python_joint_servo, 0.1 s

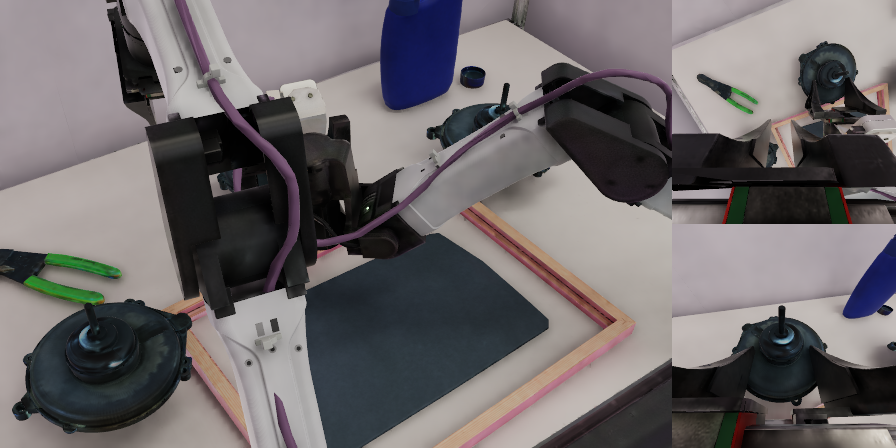R joints 49 147 104 36 63 4, 510 56 93, 97 -25 -4, -25 -97 3, 89. L joints -12 123 134 -64 4 5, 495 200 229, 55 -18 -82, -31 -95 0, 32. Camera -191 418 705, 62 -39 -68, -53 -85 0
right.servo_j([0.860, 2.567, 1.820, 0.633, 1.107, 0.064])
right.gripper.move(0.089)
left.servo_j([-0.211, 2.141, 2.337, -1.115, 0.074, 0.083])
left.gripper.move(0.032)

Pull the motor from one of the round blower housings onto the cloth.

right.servo_j([0.834, 2.605, 1.856, 0.650, 1.063, 0.055])
left.gripper.move(0.031)
